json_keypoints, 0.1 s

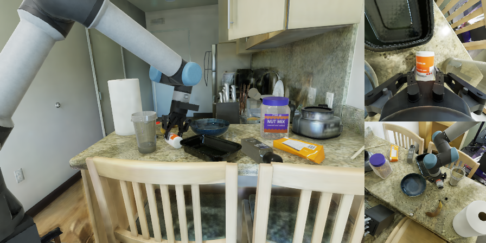R 607 -117 37, -25 16 -96, -81 50 30, 47. Camera -104 -578 331, 84 48 -26, 49 -87 -6
{"arm": {"points": [637.3, -135.8, 151.6, 634.2, -133.9, 27.1, 579.8, -100.6, 46.9]}}

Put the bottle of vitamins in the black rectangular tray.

{"arm": {"points": [637.4, -135.8, 171.5, 617.7, -123.8, 53.0, 596.2, -110.6, 60.8]}}
